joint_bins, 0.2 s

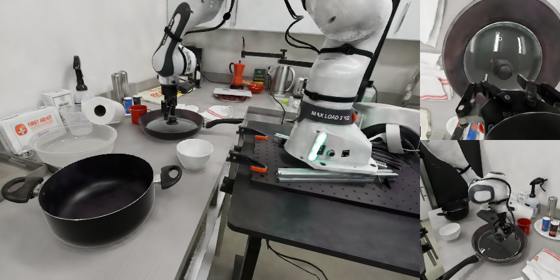R joints -29 50 0 -100 -1 152 -30, 567 -301 61, 1 0 -100, -4 100 0, 79. Camera 165 563 432, 19 -87 -46, -97 -25 7

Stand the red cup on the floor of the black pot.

126 122 133 133 131 125 125 194
